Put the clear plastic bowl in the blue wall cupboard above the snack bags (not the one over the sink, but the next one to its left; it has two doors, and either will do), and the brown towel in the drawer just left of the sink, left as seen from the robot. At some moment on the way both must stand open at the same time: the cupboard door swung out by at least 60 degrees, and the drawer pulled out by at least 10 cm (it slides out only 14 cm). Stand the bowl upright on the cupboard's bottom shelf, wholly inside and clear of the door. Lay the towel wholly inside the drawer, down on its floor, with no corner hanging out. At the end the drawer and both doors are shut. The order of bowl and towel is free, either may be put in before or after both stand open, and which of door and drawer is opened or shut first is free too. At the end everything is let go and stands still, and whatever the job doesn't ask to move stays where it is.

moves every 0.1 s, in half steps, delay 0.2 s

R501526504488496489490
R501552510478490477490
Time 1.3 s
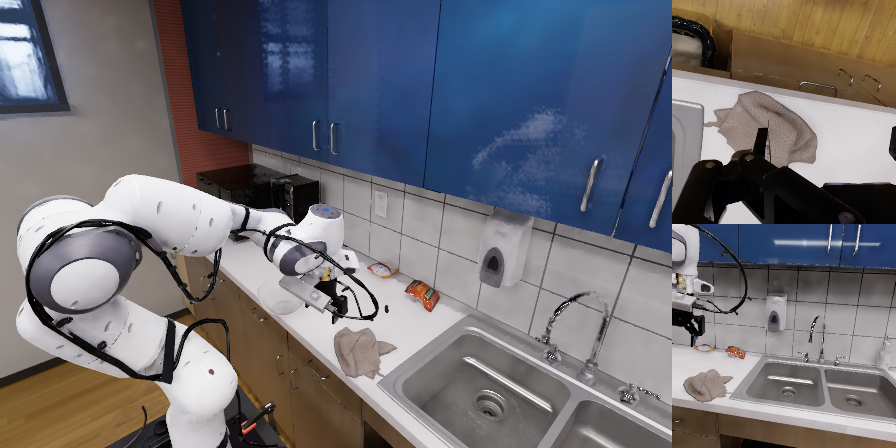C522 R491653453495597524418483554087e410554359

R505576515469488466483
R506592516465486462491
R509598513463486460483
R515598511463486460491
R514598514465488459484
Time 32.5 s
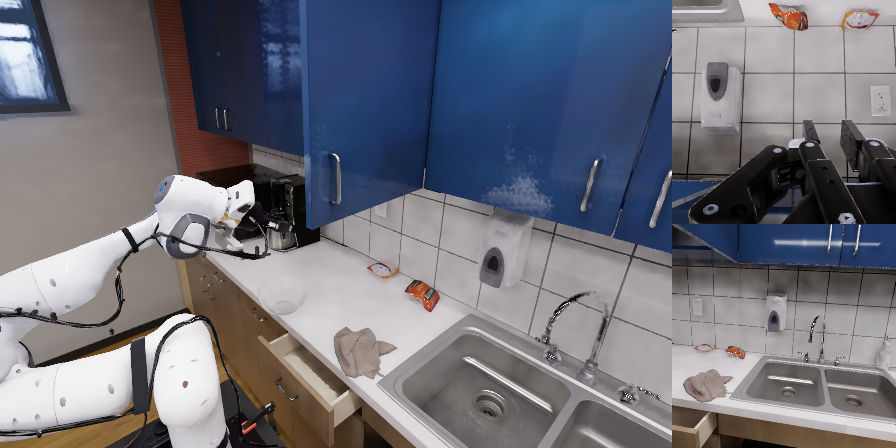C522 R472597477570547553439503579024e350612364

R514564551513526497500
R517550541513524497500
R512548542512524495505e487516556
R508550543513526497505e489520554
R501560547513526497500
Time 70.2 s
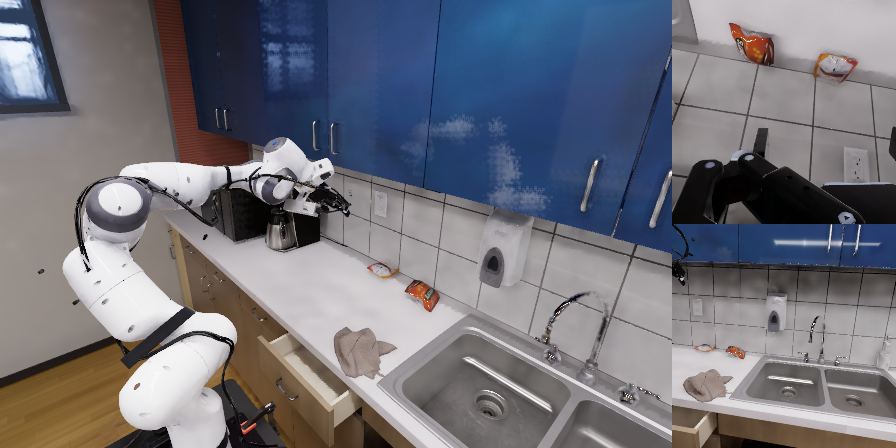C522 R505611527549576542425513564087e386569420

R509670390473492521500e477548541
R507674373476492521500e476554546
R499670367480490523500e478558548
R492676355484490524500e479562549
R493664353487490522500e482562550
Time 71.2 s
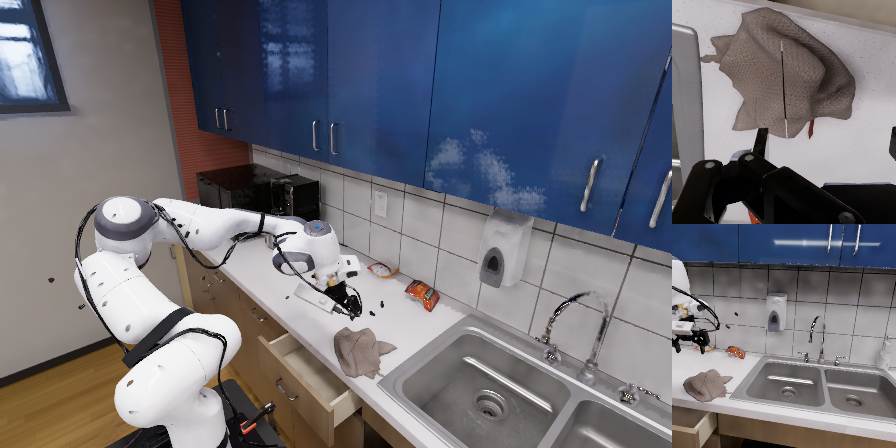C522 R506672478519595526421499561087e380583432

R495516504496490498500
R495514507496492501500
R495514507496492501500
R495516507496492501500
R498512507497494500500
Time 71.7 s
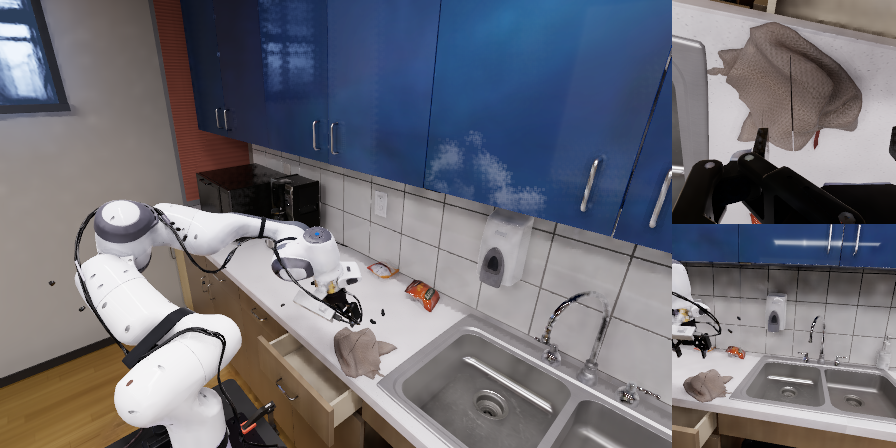C522 R505674475519595526420499560087e379586434

R501508504
R504502505
R504498505
R502498506
R501498504
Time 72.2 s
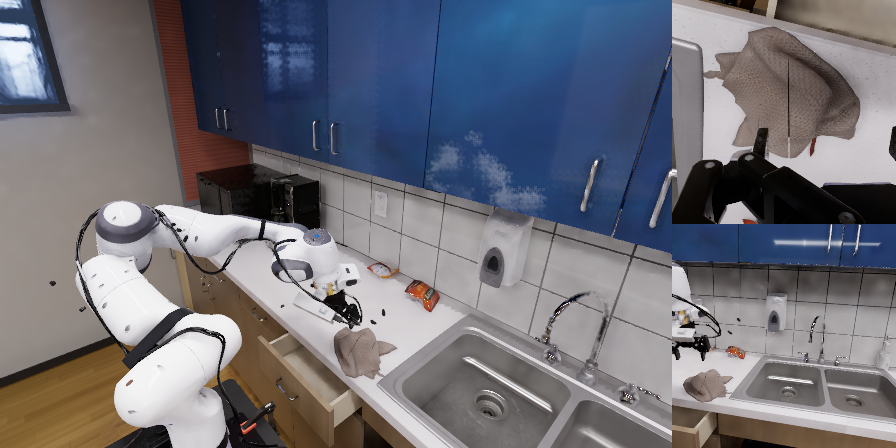C522 R505676475518595525418500558087e379587434

hold
hold
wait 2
R502530506509500495492
R506558510517500489492
R510568505515500487495
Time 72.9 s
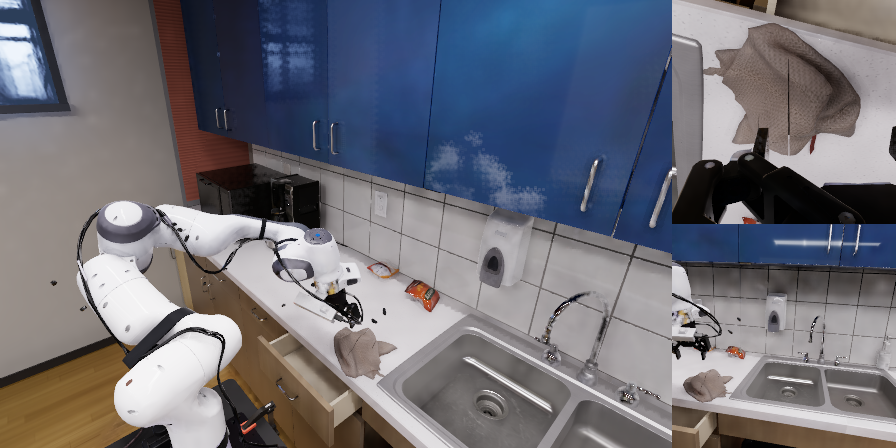C522 R505676476518595526418500558086e379587435

R513580497515502484494
R516582500517502483494
R516568500515502484495
R520570504510502487500
R524568513505502490500
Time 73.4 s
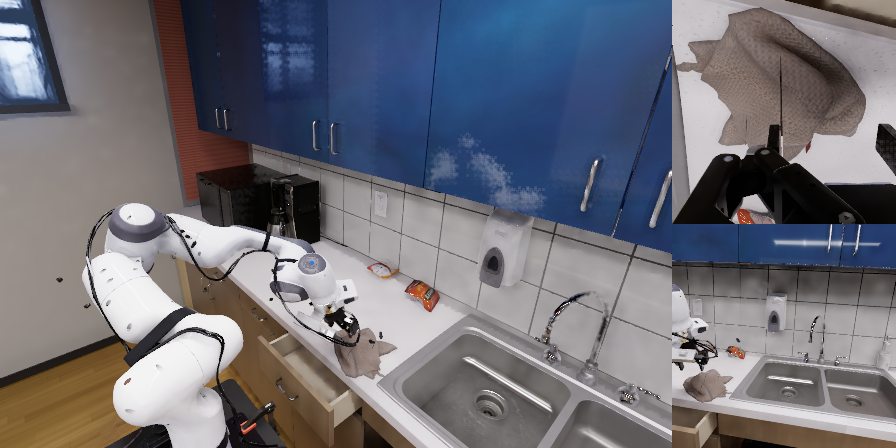C522 R506689480524589538418498557072e381591439

R524550513502502493500
R523534515499502493500
R520518512498502494500
R513508510498502494500
R509504508498502494500
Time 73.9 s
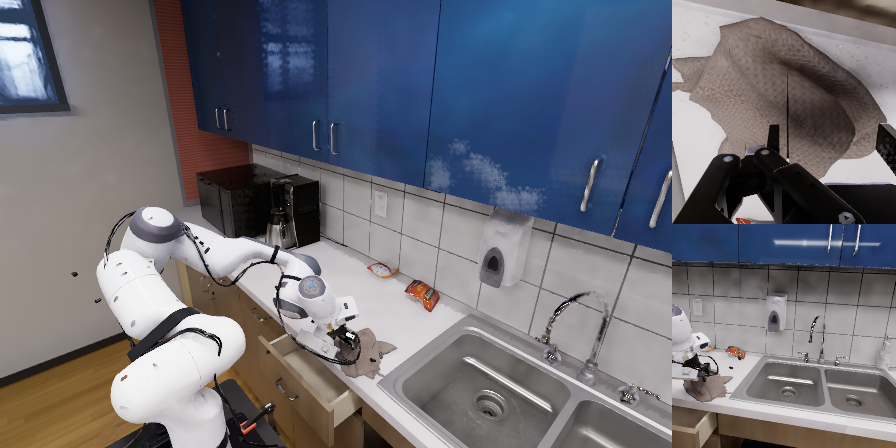C522 R509701482526587541418498557072e385595445

R507500505498502494460
R507496502499502496460
R506494500499502496460
R506494500499502496460
R506494500499502496460
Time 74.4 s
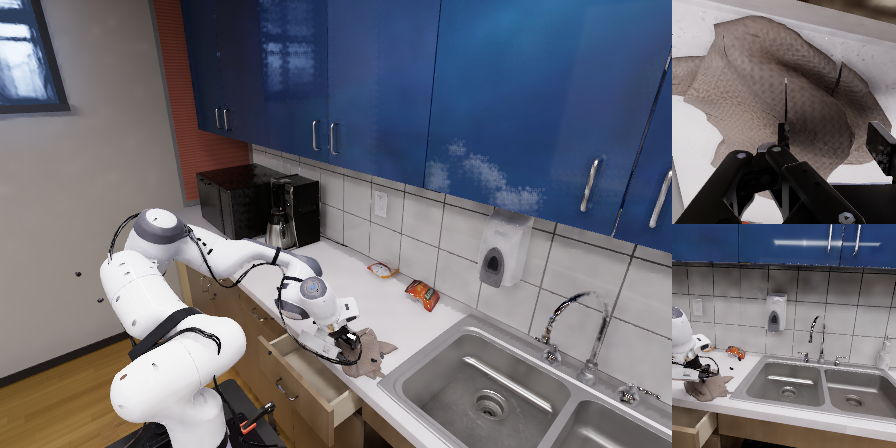C522 R509702483527587541418498557055e385597447

R501496502500502497460
R498498501500500497462
R498498501502500499462
R496498501500500500462
R496498501
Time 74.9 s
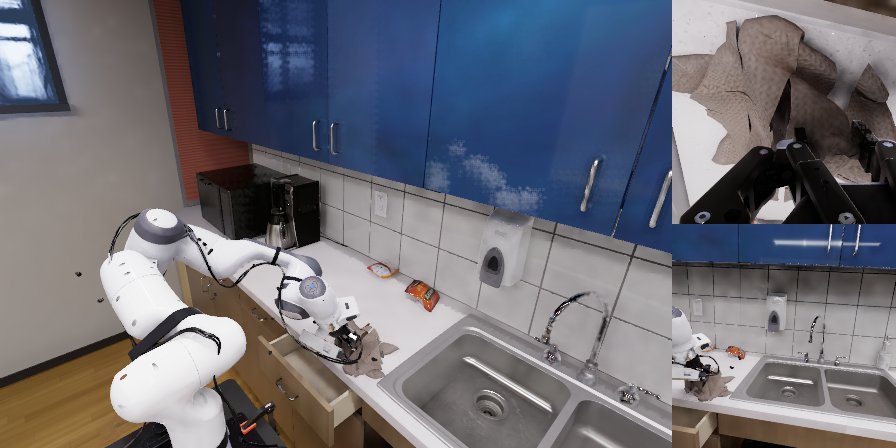C522 R511702483529587541418500558038e386597447

R494498500
R494500500
R494500500
R490466501491500508490
R487432500480500514490
R484398503473500521490
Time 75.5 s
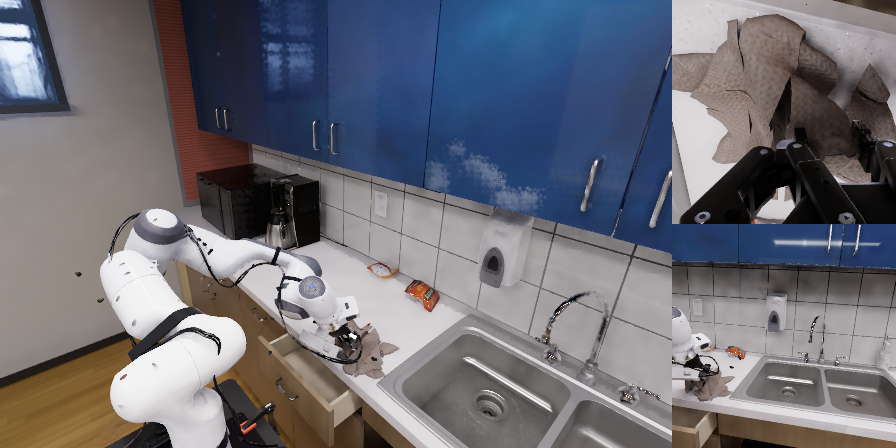C522 R511701483529587540418501558038e385596446

R482380507472502526490
R471378509472506532490
R463382506469510534490
R444410511468518533465
R425436517469524529465
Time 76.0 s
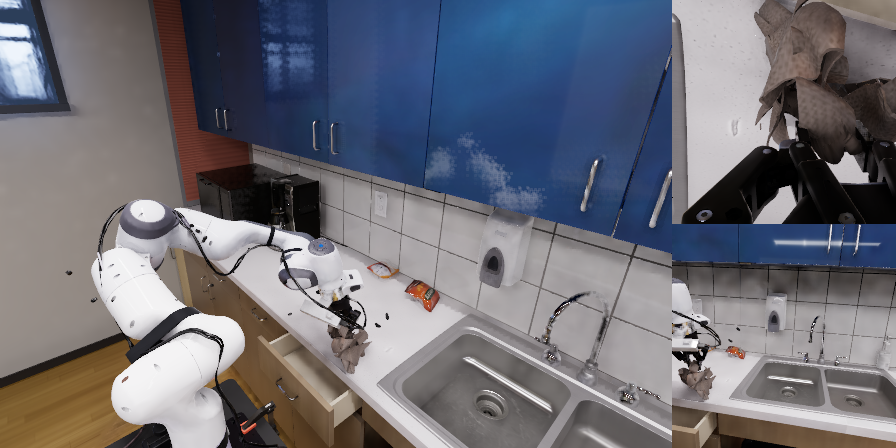C522 R509684484519595524417502556035e385588441

R422460516473526523465
R414478516473528521490
R413486511474532519490
R416488509475532516490
R440490501478526511490
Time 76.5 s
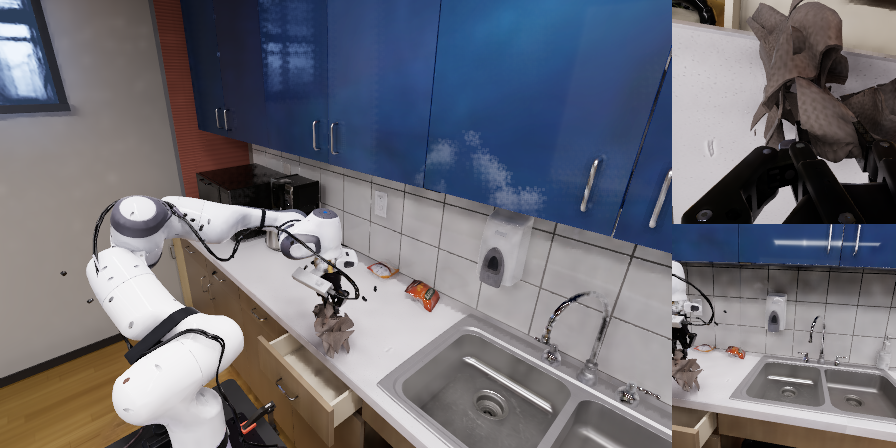C522 R496673490504599510424496565035e385585438

R451490497480524507490
R458490494480522507490
R461492491480520507490
R465492490481518506490
R470494489483516504490
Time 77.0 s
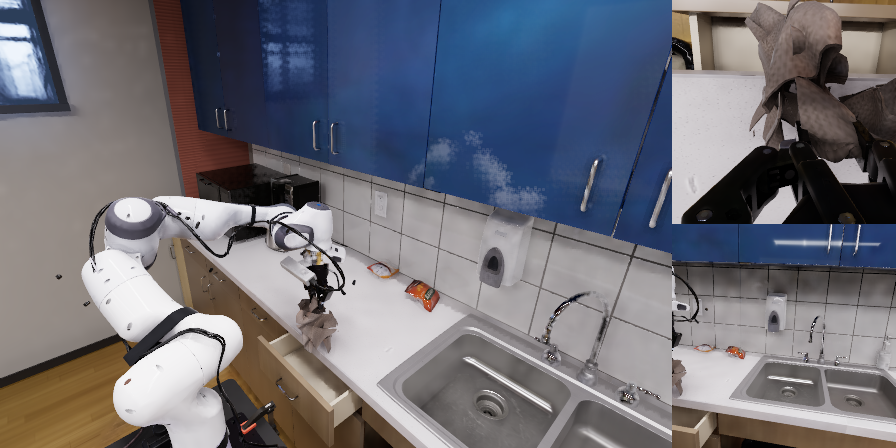C522 R484673495496600503432495573035e382585436

R474496488484516503490
R477498485483514501490
R479498484483514501490
R479498484483514501490
R480498486483512501490
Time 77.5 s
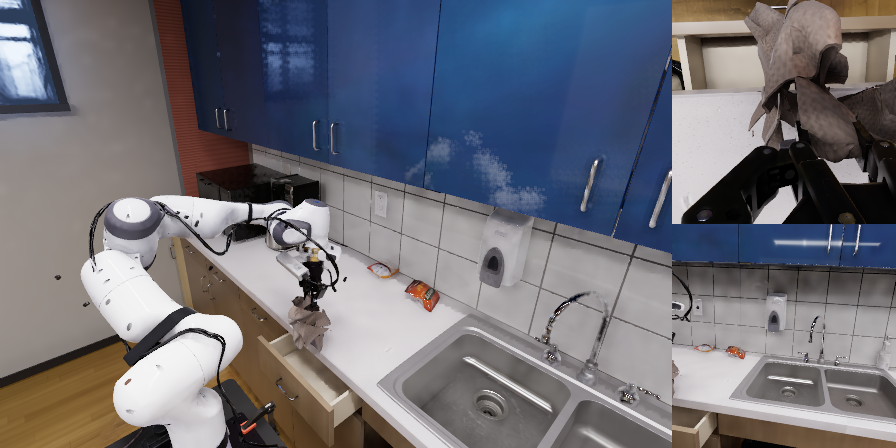C522 R479672496492600501437495577035e382586436

R486498483484510500490
R492498481486508499490
R496498480487508498490
R497500479487508498490
R497500479487508498490
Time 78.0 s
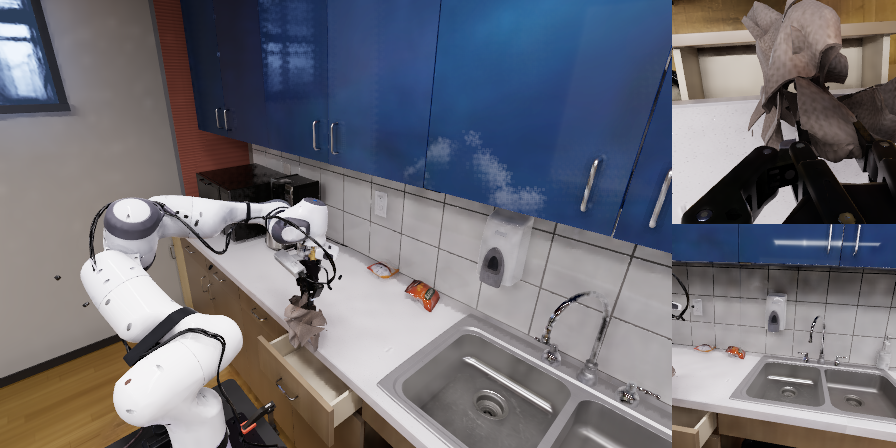C522 R477672497491600499438495579035e382586436

R497500479487508498490
R500498482490506498490
R502496487493504498490
R502496493
R502496496
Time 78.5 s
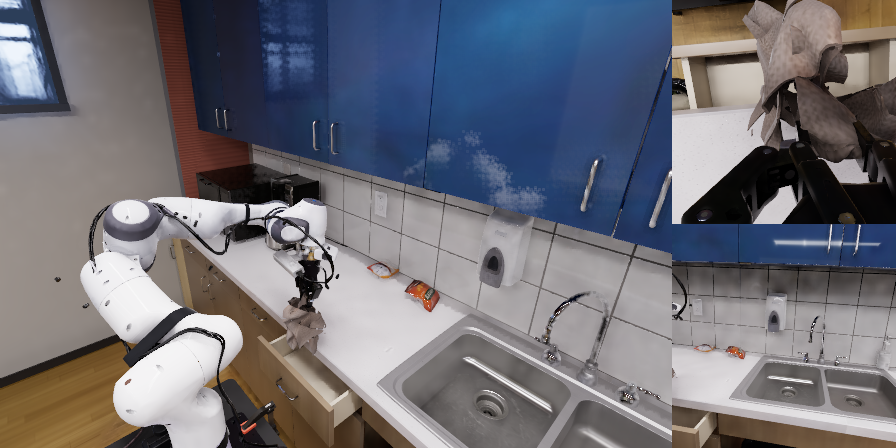C522 R476672495491599495441499580035e381587437

R502496499
hold
hold
hold
hold
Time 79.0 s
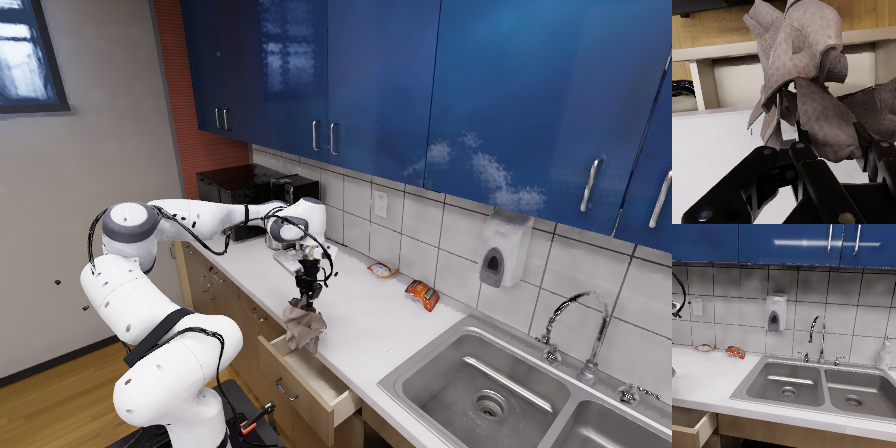C522 R476672494492599494441501581035e380589437

hold
R477508480495502510490
R455512460490504516490
R458512460492504515490
R450518451491506518490
R439524444488508520490
R446520452491506518490
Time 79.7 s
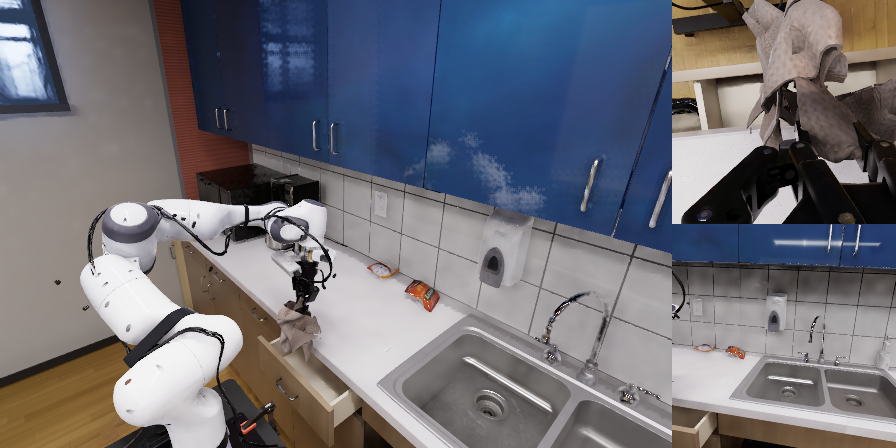C522 R472673490486598489442501582035e380589437

R452534459493506516490
R460546468493504516490
R464556470493504516490
R472544479495504512490
R482540489496504511490
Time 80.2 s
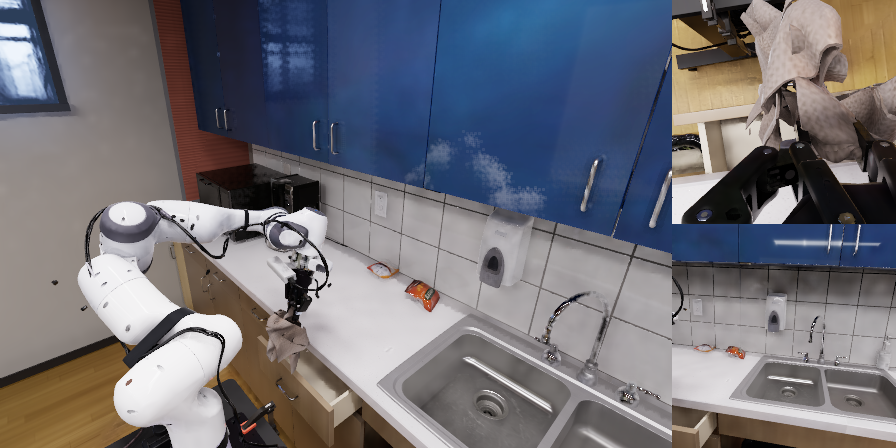C522 R465677483477596483444501583034e379588436

R489536496499504508490
R492536499501504510490
R493536501502504509490
R494534505502502509490
R494532508504502507490
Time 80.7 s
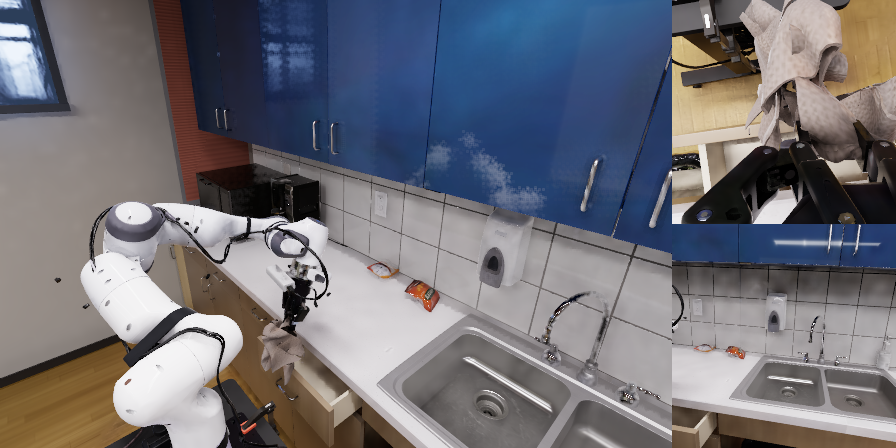C522 R463684479473594478445503583034e380589437

R493530511505502506490
R495528515505502506490
R497524515507500505490
R499520517507500505490
R499514517508500503490
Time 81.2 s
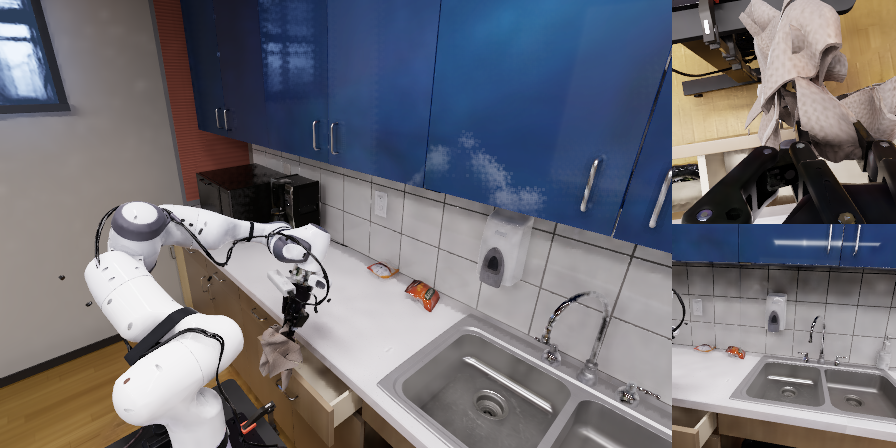C522 R462687478470593476445504584034e382590439

R500512518508500503490
R499510517508500503490
R499510517508500503490
R502510514507500502490
R502508509
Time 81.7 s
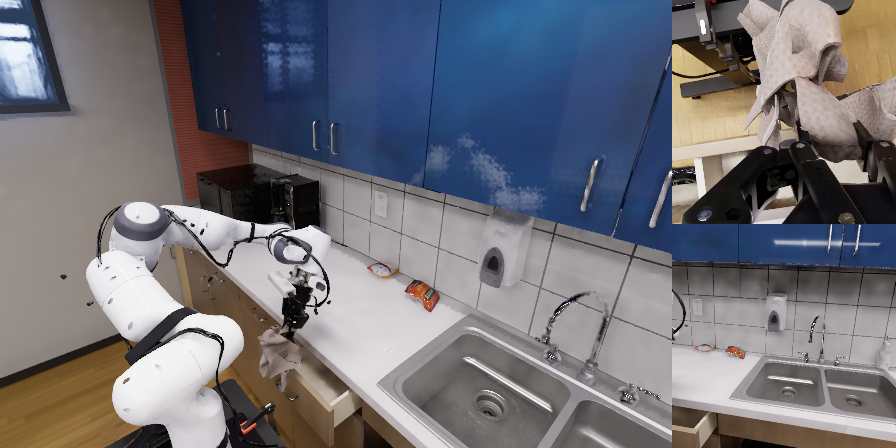C522 R462689478469592477446503584034e382590440

R502504506
hold
hold
hold
hold
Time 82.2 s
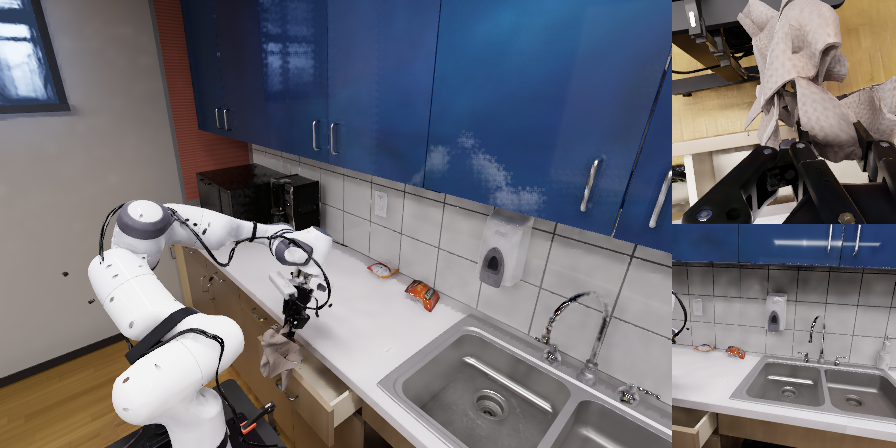C522 R462690480468593480446500584034e384589440

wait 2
R518504518
R535506541500500497490
R537526555500498500490
R531542561497498503490
R516564552494496505490
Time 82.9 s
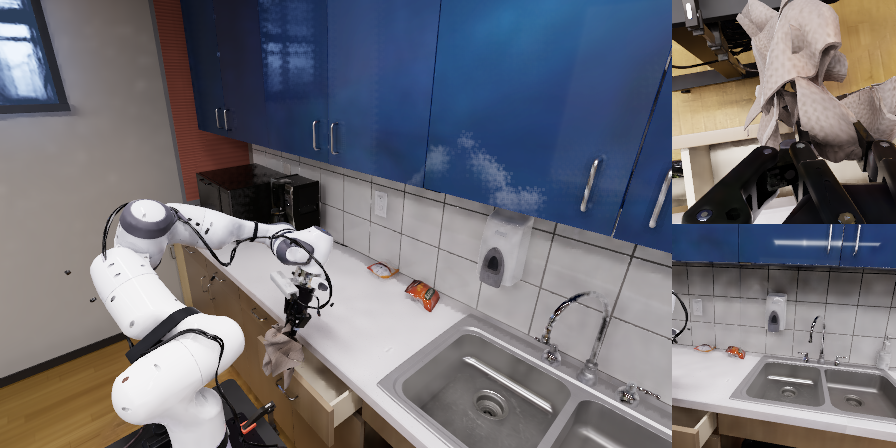C522 R464690483469593480445499584034e386589441

R504578544493496504490
R500580537494494500490
R502576530495494494490
R505568522498494491490
R508550512498496491490
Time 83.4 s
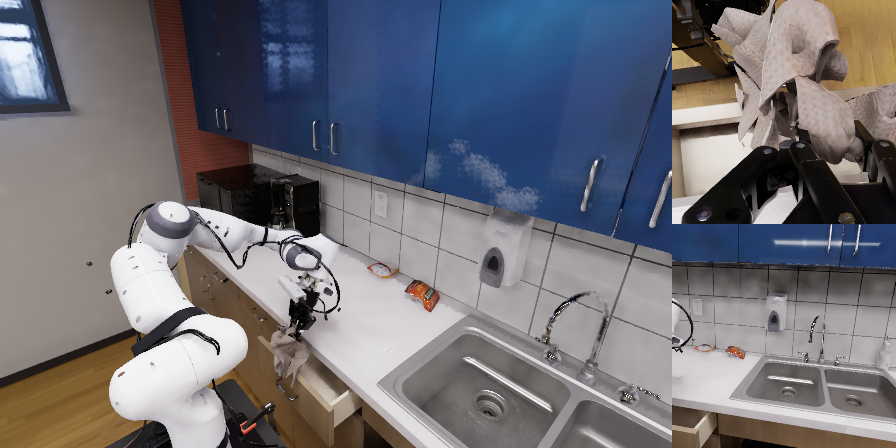C522 R465701492465592480443497582034e393593449

R508546506498498491490
R508540506499498490490
R509536508501496492490
R508534503501496492490
R505534503501496492490
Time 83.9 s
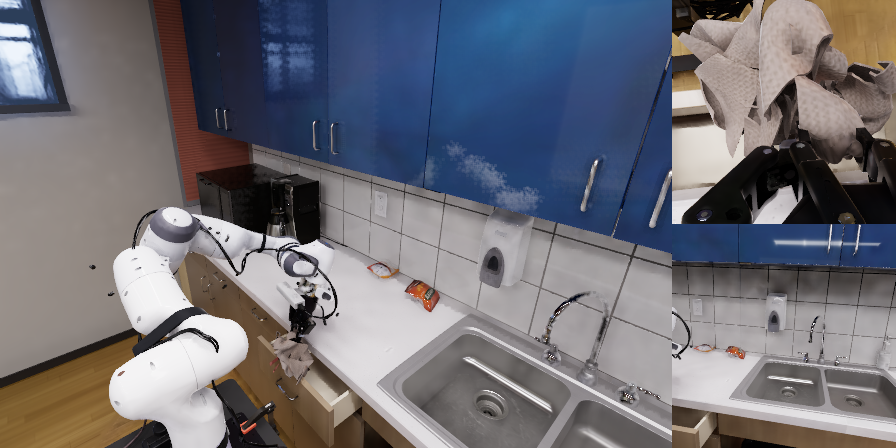C522 R465708496469593480442498581034e392597451

R504536502501496492490
R503540503501496492490
R501540502501496492490
R502538499501496492490
R499530493496496493490
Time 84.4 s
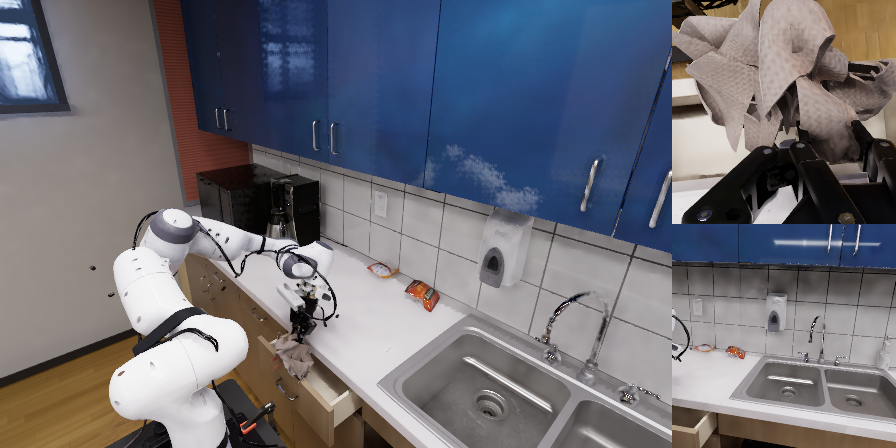C522 R466710498472594482441498581034e392599451

R499526490495496494490
R498522488496496495490
R498522488496496495490
R498520488496498495490
R498518488
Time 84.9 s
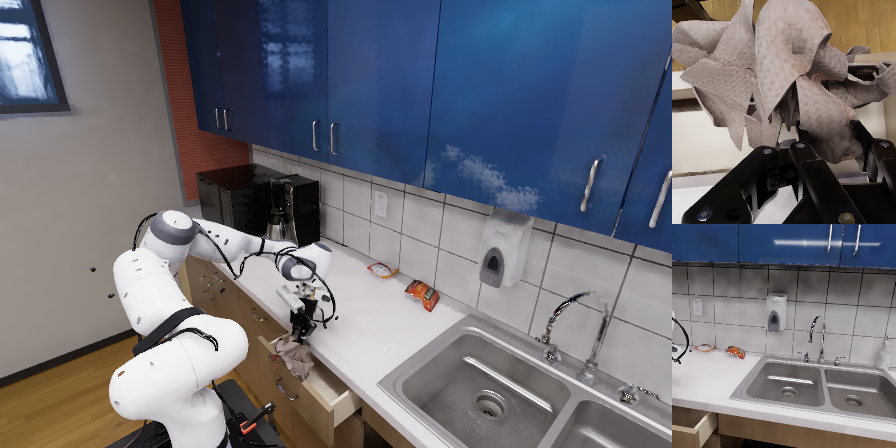C522 R466712499473595483441498581034e391600451

R498512488
R498510488
R498508488
R498506488
R497506490
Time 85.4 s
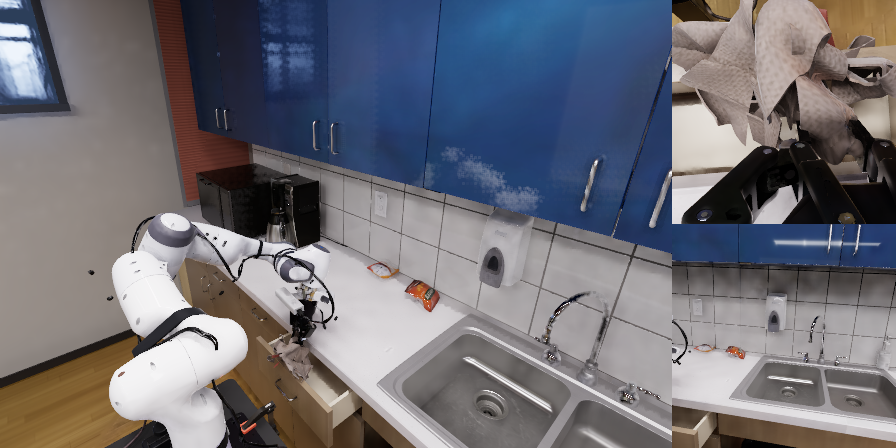C522 R466714499475595482440499580034e390602452

R497506490
R497506490
R497506490
R497504490
R500494494
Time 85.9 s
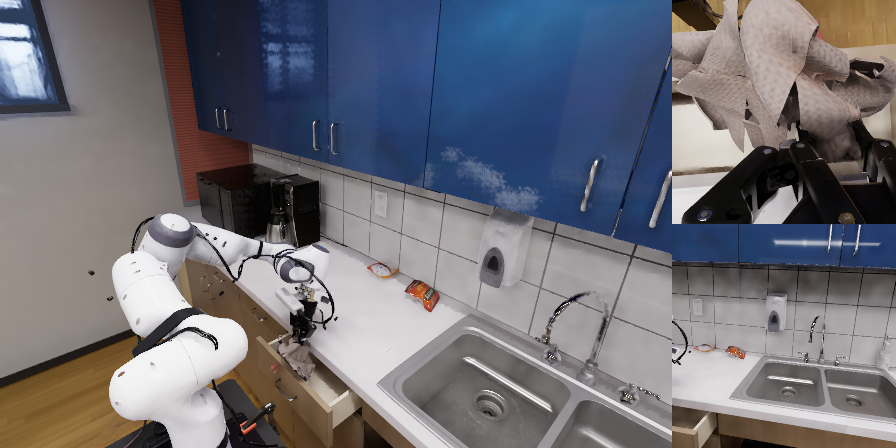C522 R466715498476595482440500580034e390603452

R500488500
R498486501
R497486500
R497488500
R496488498
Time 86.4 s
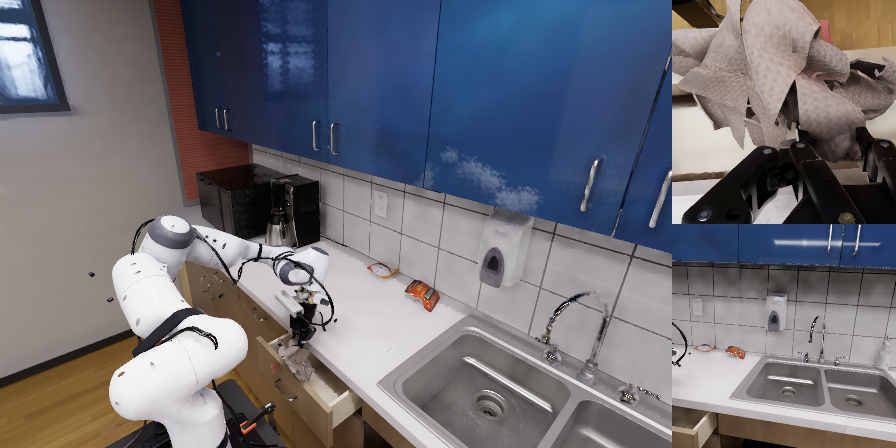C522 R466716497476595481440501580034e389604452

R494490500
R493492501
R493494501
R496496501
hold
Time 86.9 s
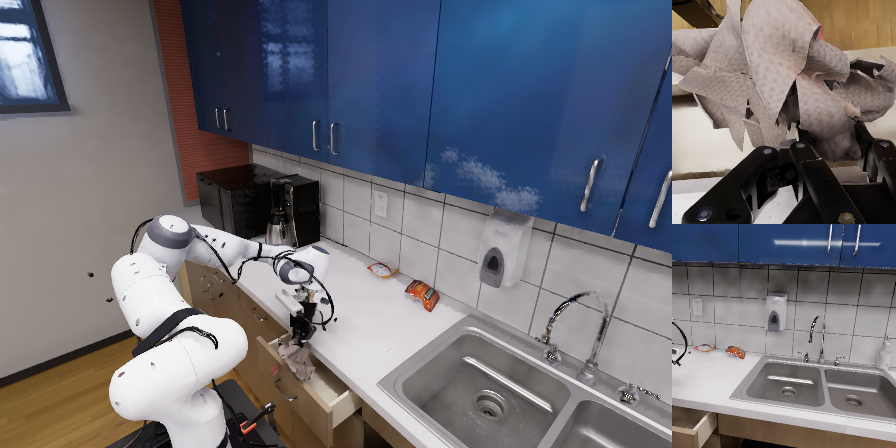C522 R466715497476595481440501580034e389604452

hold
hold
hold
hold
hold
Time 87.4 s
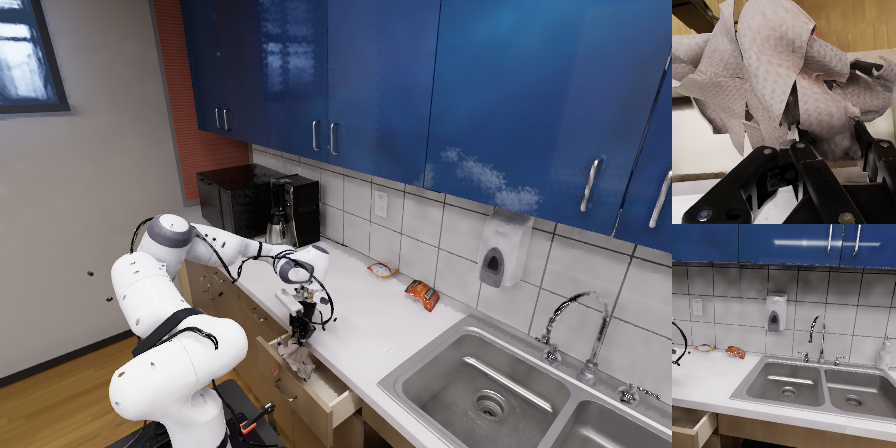C522 R466715497475595482440500580034e388603451

R504510502510496487490
R507518502519494476490
R510526505529490463490
R508530506535490455490
R512530505537488450490
R518532503537488450490
R531538502537490448490
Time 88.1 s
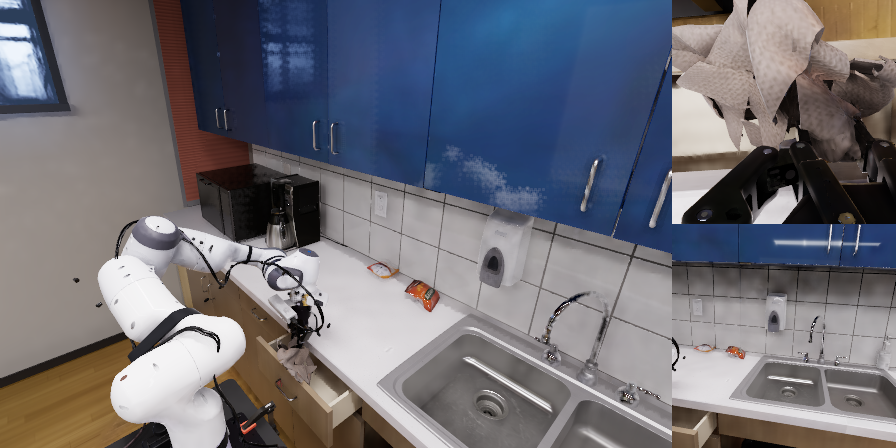C522 R465717499488599493438498578034e381603446

R539542503537490448490
R542546503537490448490
R544548505536492446490
R546552508532492449490
R549552508529492451490
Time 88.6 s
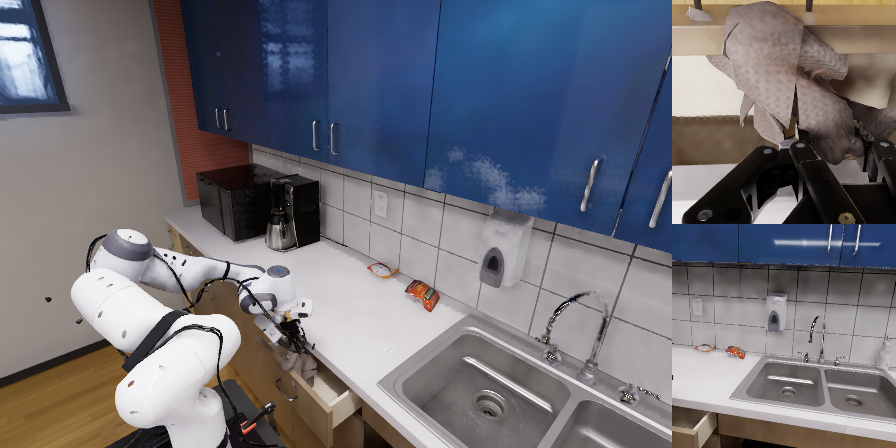C522 R465724501513598518433495574034e367609435

R550544510525492458490
R551538514520494465490
R550532515514494470490
R548530517510496475490e502568509
R544526515507498478490e509552516
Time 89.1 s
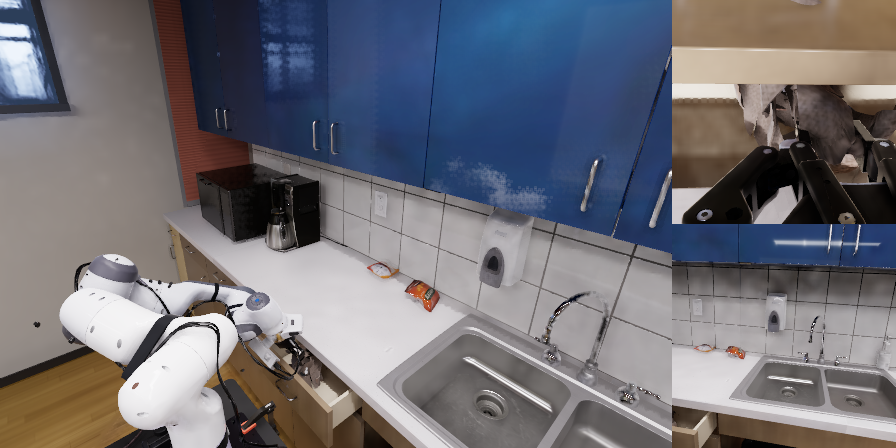C522 R468733501529589535430496571034e359623429

R539524514507498481490
R537526513507500484490
R539526512507500484490e517536523
R539526509505500485490e516532525
R536524509504500486490
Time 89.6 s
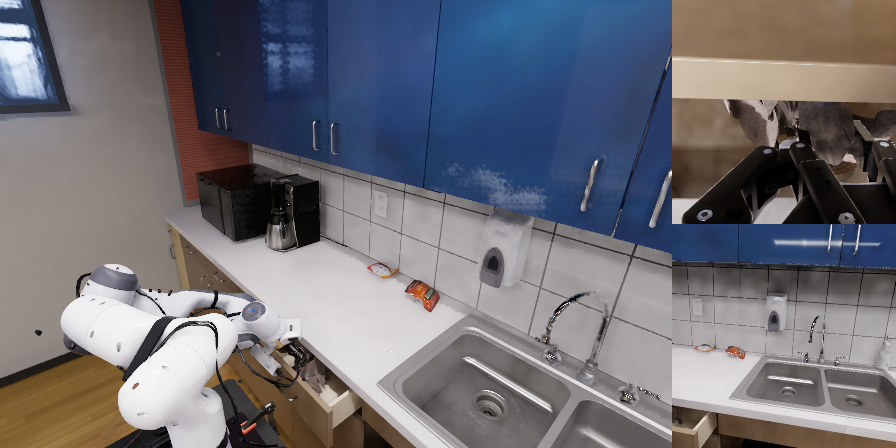C522 R469736503535585539428497570034e358629429

R533518508504500489490
R532516507502502490490
R532514504502502490490
R529514504502502490490
R529512504501502492490
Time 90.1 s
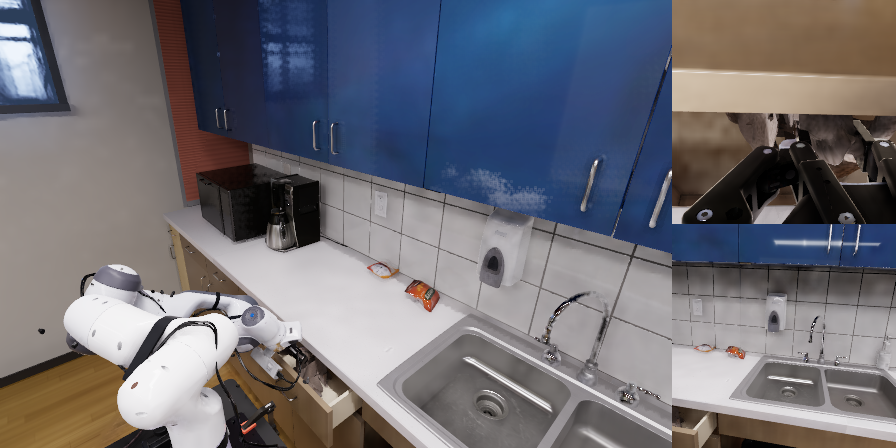C522 R470737504536584541428497569034e359630430

R525512502501500492490
R521510500499500493490
R513506500
R506502498
hold
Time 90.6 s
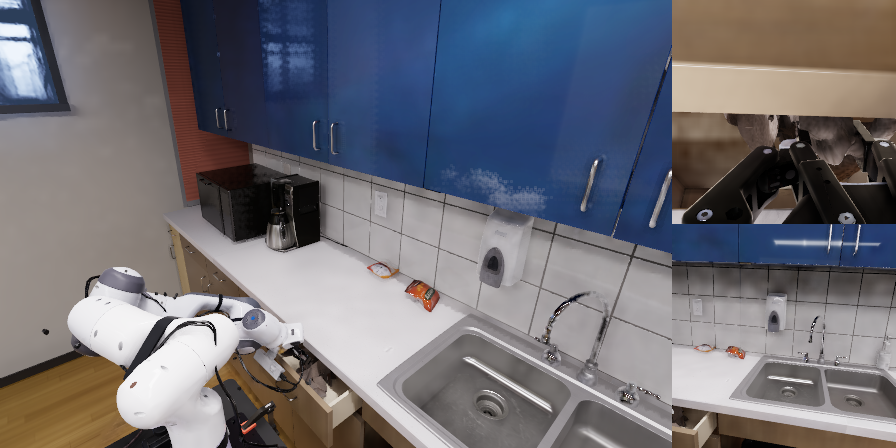C522 R474739504540582541428500569034e360633431

R497498497
R497498497
R496498498
R496498498
R496498498
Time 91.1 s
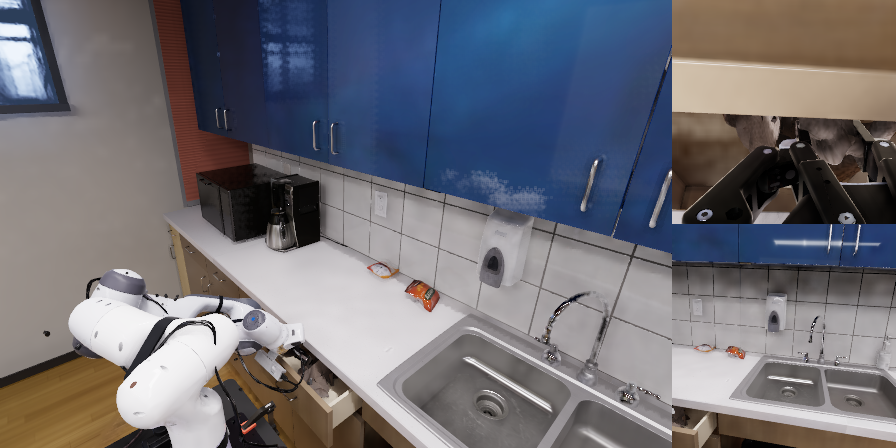C522 R475739505540582541428501569034e361634432

R496498498
R496498498
R496498498
R496498498500502503536
R496498498500502503536
R496498498500502503536
R496496498500500503528
R496496498501500502519
R497496500501500502511
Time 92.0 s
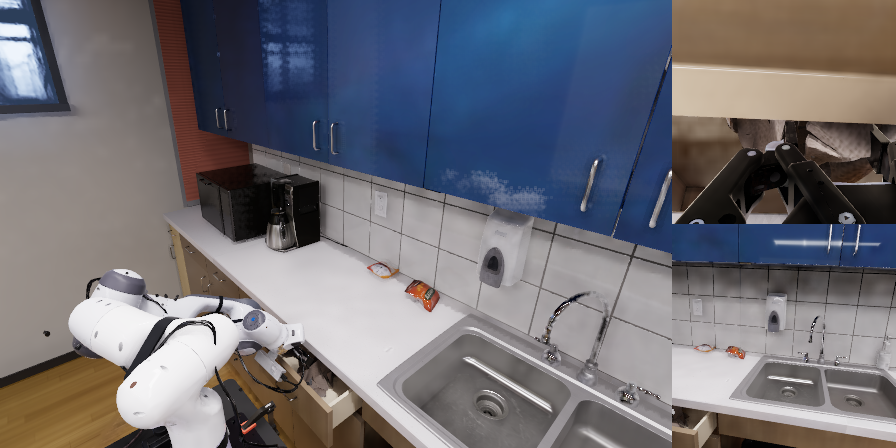C522 R475739504540582541428501569055e360634432

R496496501
R496496501
R497496500
R498498501
hold
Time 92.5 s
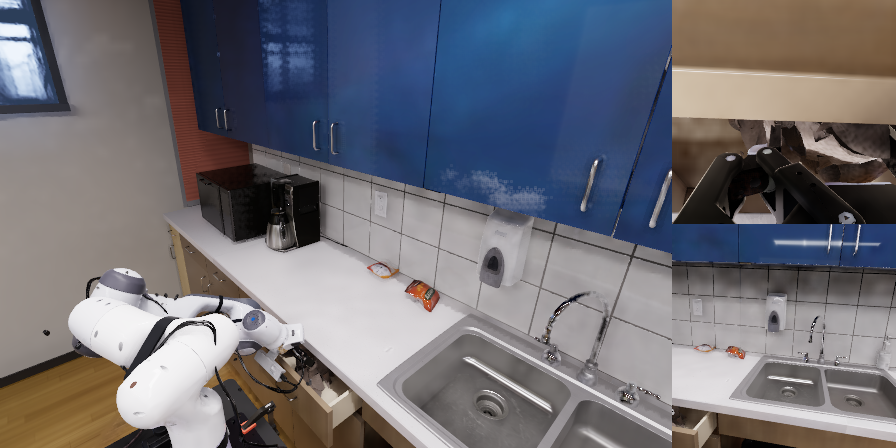C522 R474739504540582541428500570070e360633432

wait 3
R487472490495502504500
R473446478491504508500
R459422467486506512500
R447406459485508516500
R445394457477512519495
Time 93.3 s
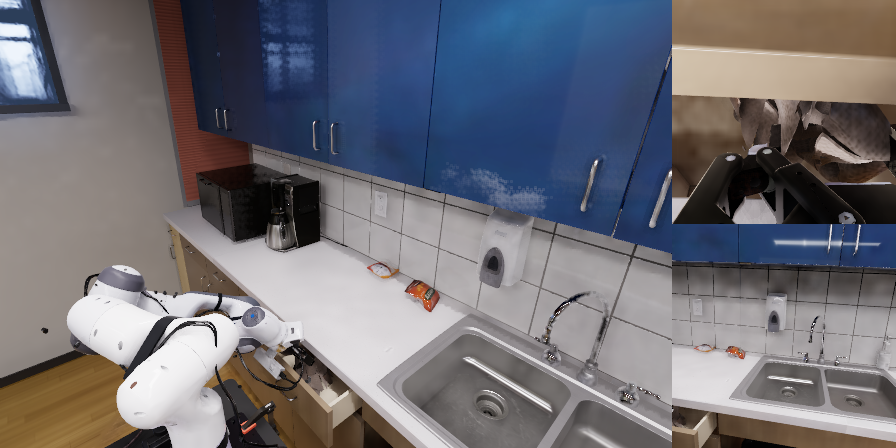C522 R473736503540583539429501570070e360629431

R448386460468514522495
R455392472464514523491
R467418483474510519495
R472420489473510518500
R474424488466512519495
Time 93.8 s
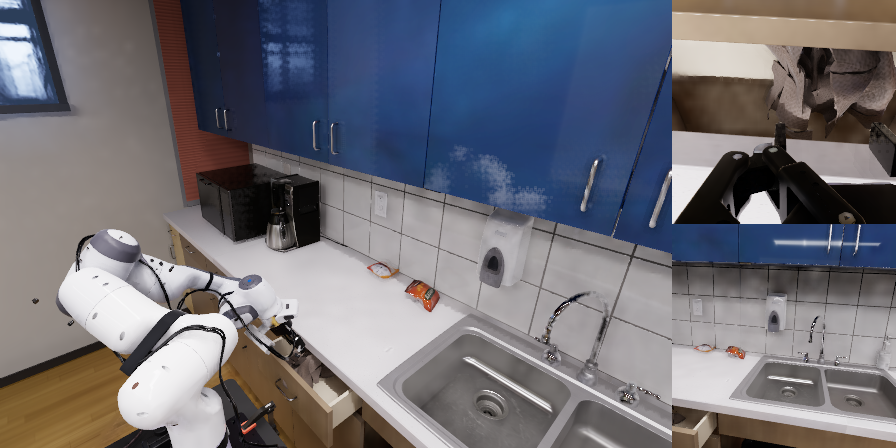C522 R467718498535591521433508573062e364603428

R477416491459512517495
R479408497456512514490
R484404506457512511495
R492430512470510505500
R500456516483506499500
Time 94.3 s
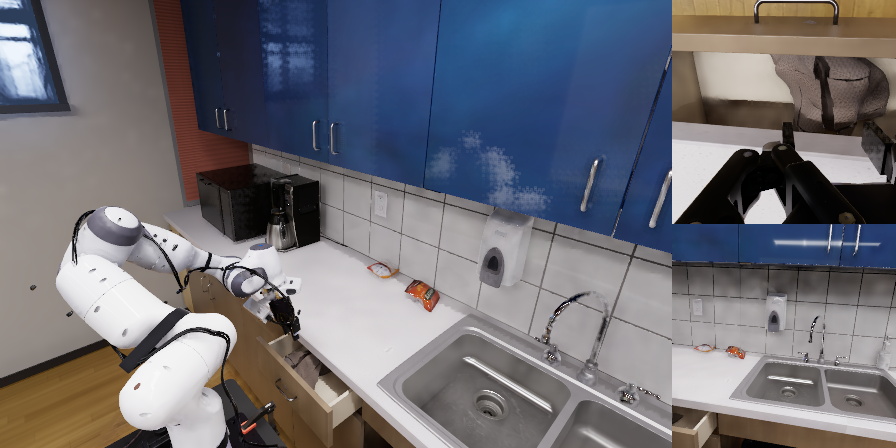C522 R463704494522597497435517574052e370588425

R507480515493504495500
R509492511495502494500
R510494512495502494500
R512494514496502493500
R510494515498502494500
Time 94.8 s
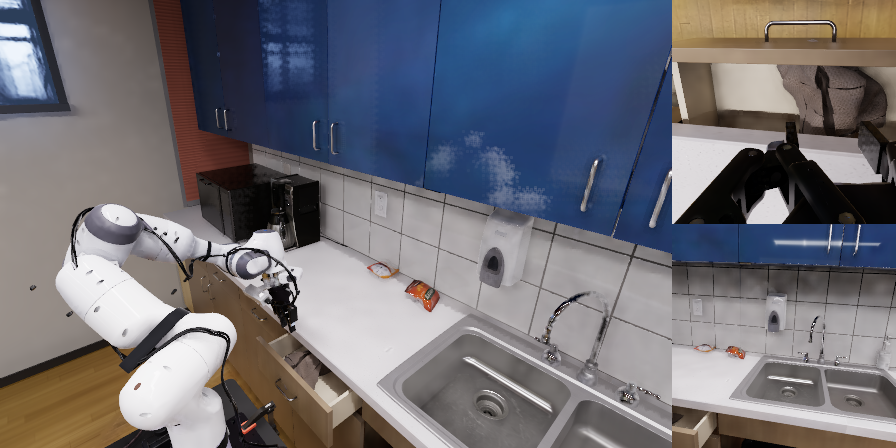C522 R461697495518598488437521574049e371587425

R509498511
R508500506
R504502502
hold
hold
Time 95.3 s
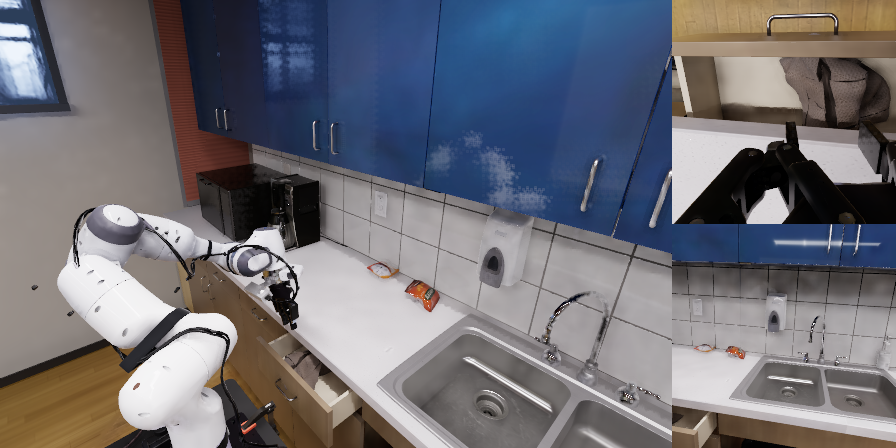C522 R462696496520597486438523575049e371587426

hold
hold
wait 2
R493530504510494502507
R488558505518488503507
R488572505522486505505
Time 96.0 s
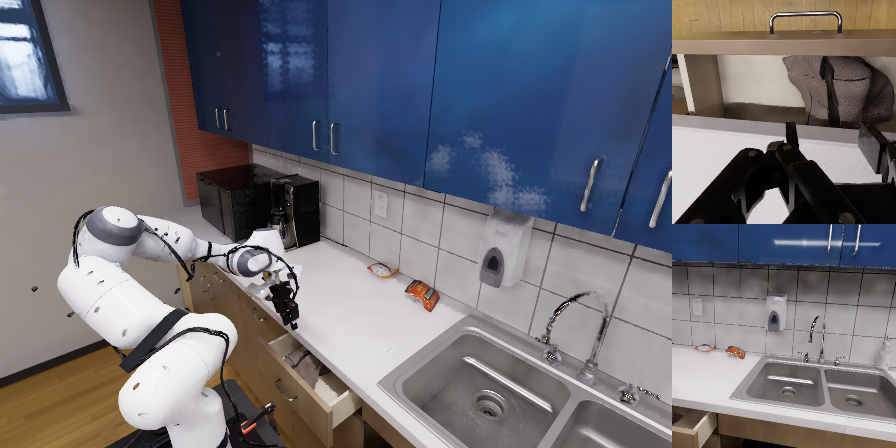C522 R462697496521597486438525574050e370589426

R492586499527482504507
R496588498531482505507
R497578500528482505506
R497578500528484505506
R495576504528484505506
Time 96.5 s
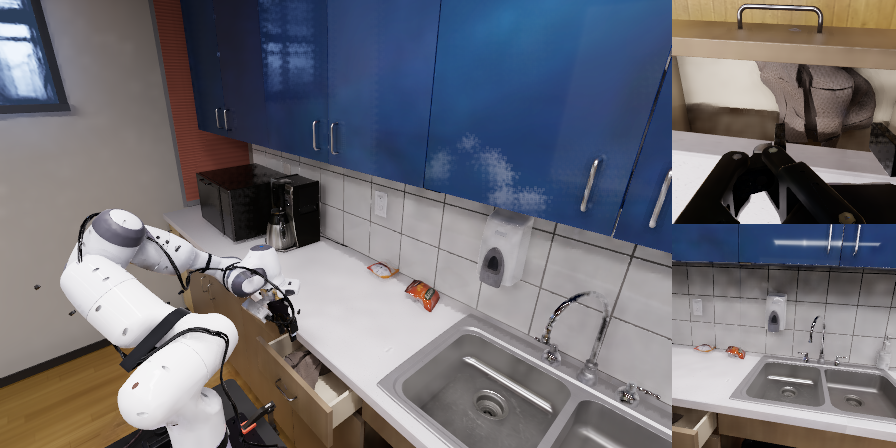C522 R459711498520598499432514572064e370591428

R495562504525486505505
R501558504520488504500
R505552512517490501500
R509544516513492500500
R514540517510496497500
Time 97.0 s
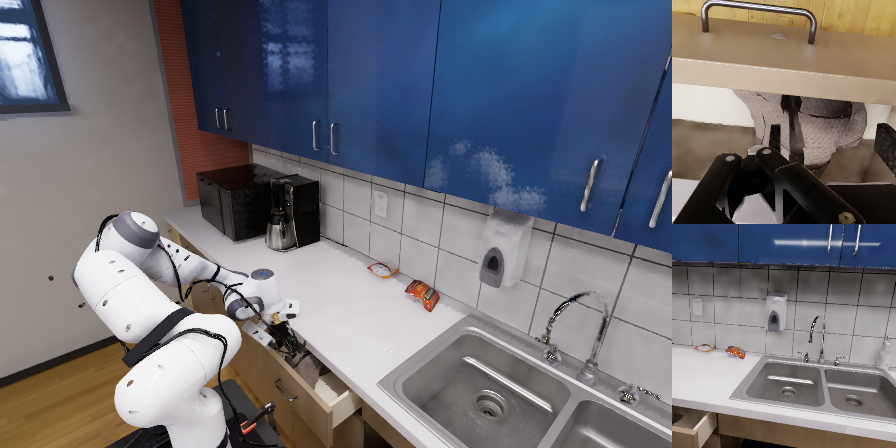C522 R458726498516598513426503567070e373594434

R520536514506496495500
R522532513505498493500
R520528512503498492500
R519524510505498493500
R518518509505498493500
